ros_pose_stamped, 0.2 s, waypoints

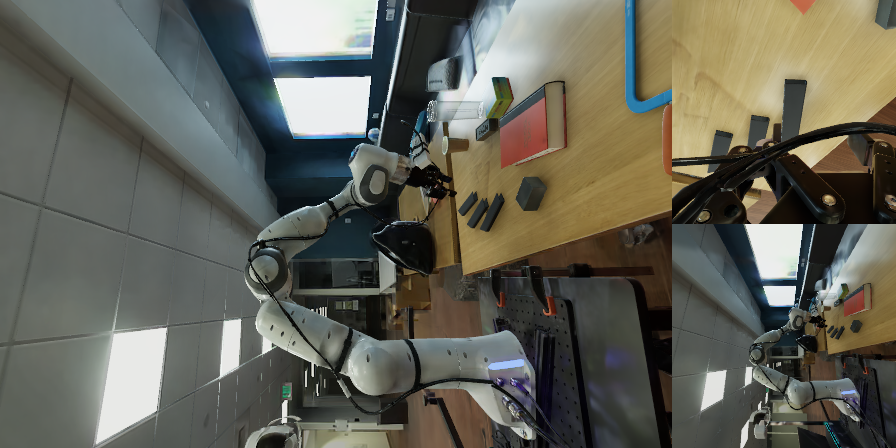R 495 205 185, -21 32 -92, -85 -53 1, 66. Camera 193 -828 516, 18 98 4, 0 4 -100
pose: {position: {x: 0.4954, y: 0.2046, z: 0.1846}, orientation: {x: -0.857, y: 0.477, z: 0.171, w: 0.092}}
gripper: {position: 0.0658}

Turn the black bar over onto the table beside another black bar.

pose: {position: {x: 0.4978, y: 0.2043, z: 0.1857}, orientation: {x: -0.857, y: 0.477, z: 0.169, w: 0.094}}
gripper: {position: 0.0657}
